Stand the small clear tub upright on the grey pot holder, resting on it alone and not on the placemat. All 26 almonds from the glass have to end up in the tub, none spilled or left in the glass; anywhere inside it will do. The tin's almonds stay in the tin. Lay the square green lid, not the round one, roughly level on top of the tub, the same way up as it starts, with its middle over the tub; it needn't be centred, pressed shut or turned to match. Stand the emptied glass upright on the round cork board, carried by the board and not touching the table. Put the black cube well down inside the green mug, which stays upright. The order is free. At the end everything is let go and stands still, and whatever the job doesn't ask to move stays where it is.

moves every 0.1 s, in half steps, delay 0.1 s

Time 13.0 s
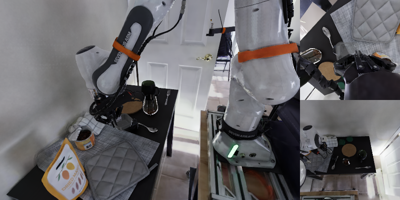C532 R455617375510599505422511438007e540477362

R506482418504486501494
R505482435504488501494
R505482432504488501494
R505482429506486502494
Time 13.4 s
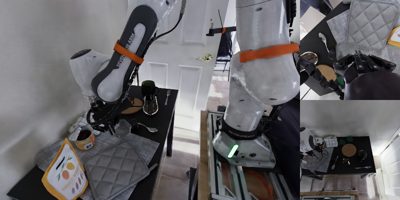C532 R455618363509599505425510435007e541476359

R506484420506484502494
R504482436506488502494
R505484432504488501494
R503486431503486502494
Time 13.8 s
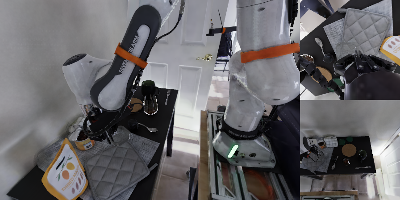C532 R456618352509599506428510431007e541476356

R503488421506486502494
R501490437506488502494
R502496432506488502494
R500504428504486501494
